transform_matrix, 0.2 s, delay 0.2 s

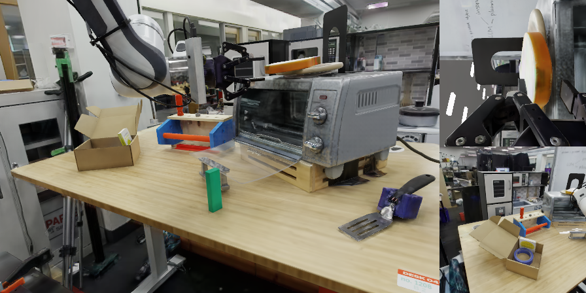R 632 -169 276, 62 -78 0, 1 1 -100, 40. Camera -25 -445 296, 81 51 -29, 51 -86 -7
matrix: -0.784 0.006 0.621 0.632 -0.621 0.008 -0.784 -0.169 -0.010 -1.000 -0.003 0.276; gripper: 0.040

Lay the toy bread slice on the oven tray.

matrix: -0.767 0.005 0.641 0.649 -0.641 -0.010 -0.767 -0.182 0.003 -1.000 0.011 0.275; gripper: 0.041
